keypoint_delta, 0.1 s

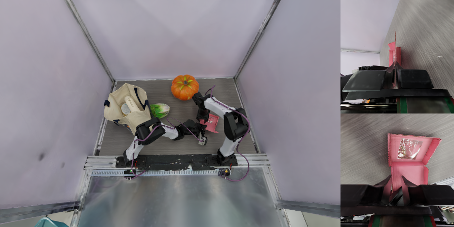R 218 893 448, 23 97 12, 93 -18 -33, 30. L 231 889 395, 94 30 14, -21 86 -47, 1. Camera 951, -2 87 50, 100 3 0

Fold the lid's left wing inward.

R522492494449489527438516520 L500500500501496502499504498
